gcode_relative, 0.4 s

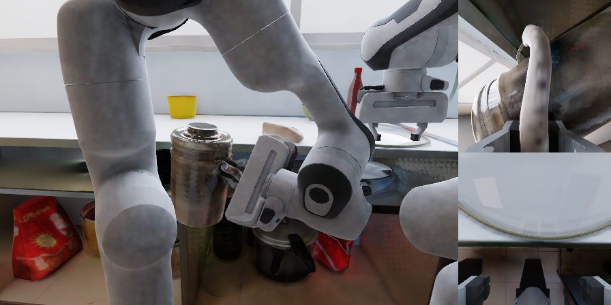R 329 -273 698, -2 -2 -100, 2 -100 2, 78. L 193 133 638, 42 89 18, -42 36 -83, 19. Camera -387 71 839, 96 11 -26, 11 -99 0

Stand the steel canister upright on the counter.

T2 G91 G1 X9.2 Y15.9 Z108.0 A0.0 B0.0 C0.2 S0.0
